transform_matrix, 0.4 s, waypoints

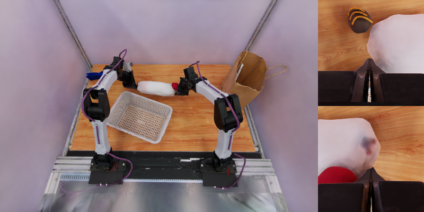R 436 -85 95, 46 39 -80, -12 -87 -48, 0. L 479 181 102, 35 -49 -80, -11 -87 49, 0. Camera -172 12 954, 51 1 -86, 1 -100 -1
right matrix: 0.882 -0.117 0.457 0.436 -0.315 -0.867 0.386 -0.085 0.351 -0.484 -0.801 0.095; gripper: 0.000
left matrix: 0.931 -0.105 0.349 0.479 0.086 -0.867 -0.492 0.181 0.354 0.488 -0.798 0.102; gripper: 0.000

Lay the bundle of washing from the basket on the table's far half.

right matrix: 0.822 -0.019 0.569 0.474 -0.340 -0.819 0.463 -0.064 0.457 -0.574 -0.679 0.145
left matrix: 0.891 -0.188 0.414 0.500 0.114 -0.789 -0.604 0.134 0.440 0.585 -0.681 0.142
